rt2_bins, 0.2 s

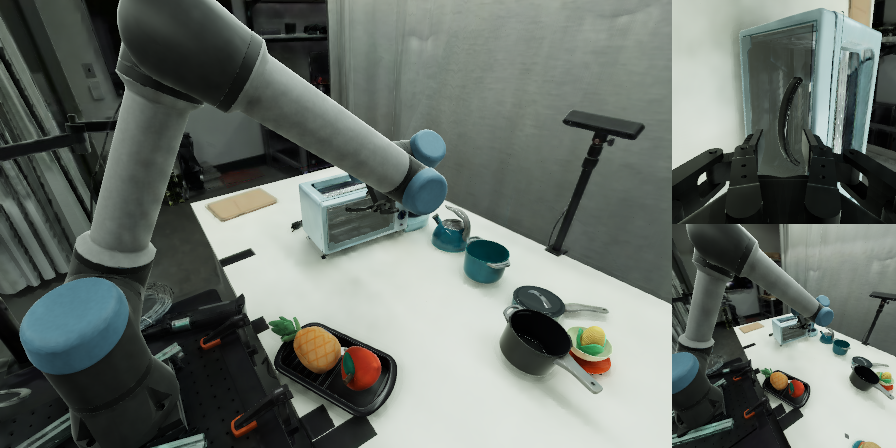R 655 194 216, 7 70 -71, 7 70 71, 35. Camera 138 -467 628, 44 75 -50, 85 -53 -5

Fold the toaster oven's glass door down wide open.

0 132 137 117 128 129 129 169
